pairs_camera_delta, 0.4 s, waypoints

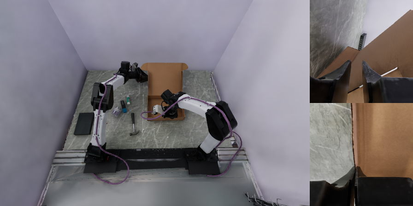R 115 102 879, -19 51 84, -3 -86 51, 2. L -47 -190 965, 89 -11 45, 30 -61 -73, 20. Camera 855, 2 -52 -86

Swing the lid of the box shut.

R: position x=+0 y=+3 z=+3 rotation rx=-0.7 ry=-0.1 rz=+0.2 grip=-2 | L: position x=+6 y=+18 z=-112 rotation rx=+4.0 ry=+6.7 rz=+5.3
